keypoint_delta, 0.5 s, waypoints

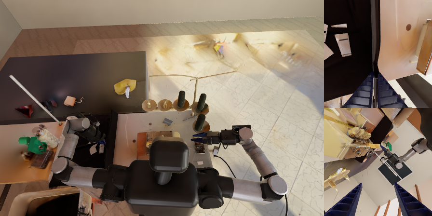R 180 950 431, -92 38 9, -33 -65 -69, 63. L -426 1157 486, 30 95 2, 95 -30 7, 10. Camera 1313, -1 83 56, 100 1 0

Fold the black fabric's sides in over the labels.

R500500500502503503498497497 L435536495495502506514497506
